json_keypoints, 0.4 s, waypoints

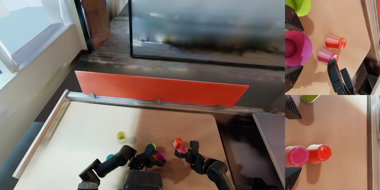R 421 -281 125, 60 28 -75, 24 -96 -16, 100. L 348 -122 149, 44 -60 -67, -70 -69 17, 76. Camera -43 2 1241, 66 4 -75, 9 -100 3
{"right": {"points": [349.6, -314.5, 215.3, 406.7, -223.7, 134.5, 435.7, -339.0, 115.3]}, "left": {"points": [295.4, -49.4, 229.3, 314.0, -154.9, 157.1, 381.4, -88.9, 141.3]}}

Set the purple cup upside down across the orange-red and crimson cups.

{"right": {"points": [346.7, -286.8, 270.0, 408.3, -171.9, 232.5, 425.4, -274.5, 160.1]}, "left": {"points": [327.5, 9.6, 263.1, 363.3, -107.2, 229.0, 402.3, -52.5, 181.6]}}
